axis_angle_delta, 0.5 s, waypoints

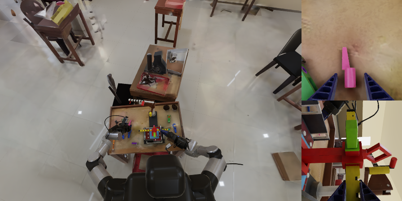R 431 -58 147, 50 87 0, 1 -1 100, 20. L 550 235 14, 62 -35 -70, -48 -88 2, 40. Camera 51 19 1338, 50 -1 -87, -4 -100 -2

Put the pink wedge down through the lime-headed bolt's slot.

right position: 0.0 0.0 0.0; rotation: -0.79 -0.04 -0.61 0.1; gripper: 0.0
left position: 0.5 -0.1 -0.1; rotation: -0.44 -0.60 0.67 0.7; gripper: 0.0
